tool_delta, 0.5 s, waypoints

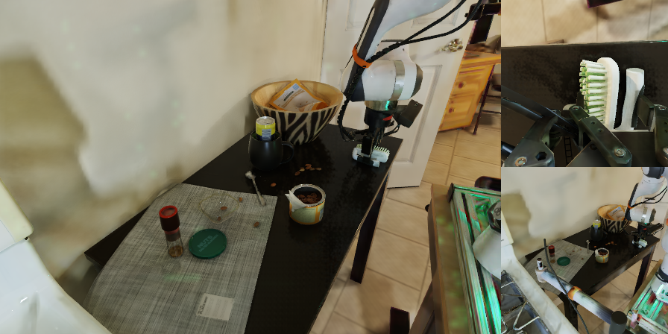R 357 524 846, 0 100 0, -59 0 -81, 62. Camera 537, -2 54 84, 100 4 0

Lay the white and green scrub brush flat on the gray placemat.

R501522455500500501478
